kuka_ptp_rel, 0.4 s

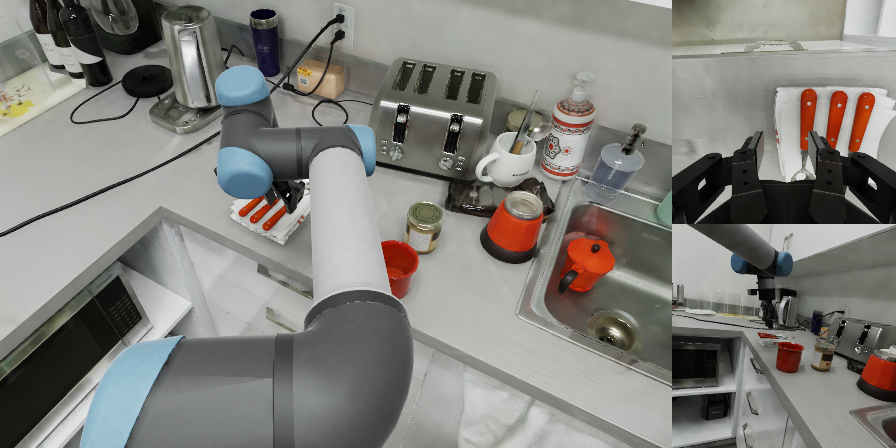R joints -193 -47 55 -107 -97 -145, 816 -87 107, 12 -15 -98, 75 66 -1, 40. Camera 153 6 754, 65 -20 -73, -29 -96 1

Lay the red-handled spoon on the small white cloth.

PTP_REL {A1 -0.55, A2 -7.40, A3 8.25, A4 -1.11, A5 0.32, A6 -0.58}
GRIP(59.9)
